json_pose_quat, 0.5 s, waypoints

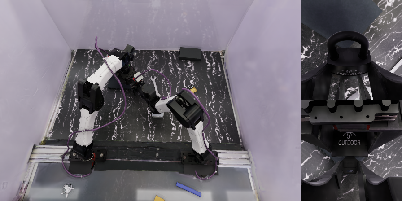R 410 84 92, 75 64 -12, 65 -76 1, 25. L 440 109 94, 26 13 -96, 62 -78 7, 55. Camera -130 -46 929, 46 1 -89, 2 -100 0
{"right": {"position": [0.410, 0.084, 0.092], "rotation": [0.225, -0.701, -0.264, -0.623], "gripper": 0.025}, "left": {"position": [0.440, 0.109, 0.094], "rotation": [0.015, -0.931, -0.333, -0.146], "gripper": 0.055}}

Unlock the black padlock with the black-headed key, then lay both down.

{"right": {"position": [0.411, 0.080, 0.101], "rotation": [0.360, -0.703, -0.218, -0.573], "gripper": 0.000}, "left": {"position": [0.434, 0.105, 0.096], "rotation": [0.011, -0.934, -0.330, -0.135], "gripper": 0.013}}
